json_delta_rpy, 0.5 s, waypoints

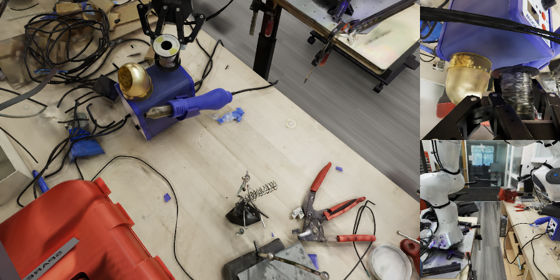R 678 30 193, 60 43 -67, -66 74 -11, 38. Camera 901 413 653, -30 -34 -89, -74 67 -1

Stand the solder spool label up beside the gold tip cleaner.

{"arm": {"position": {"x": 7.1, "y": -5.3, "z": -2.0}, "rotation": {"roll": 8.7, "pitch": -1.1, "yaw": -6.7}, "grip": 0.00}}
